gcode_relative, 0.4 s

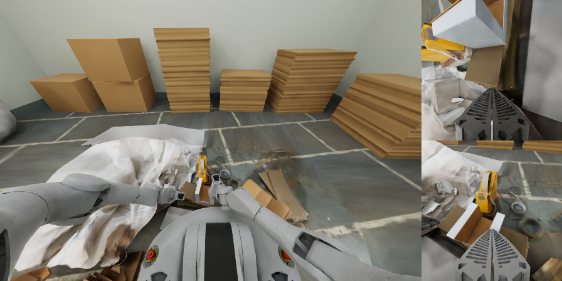R 525 14 174, 60 16 -79, 26 -97 0, 0. L 532 262 88, 50 -7 -87, -86 12 -50, 0. Base. Camera 44 25 976, 78 0 -63, 0 -100 0

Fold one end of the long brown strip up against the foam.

T1 G91 G1 X-0.5 Y0.0 Z0.0
T2 G91 G1 X1.8 Y-0.1 Z-14.4
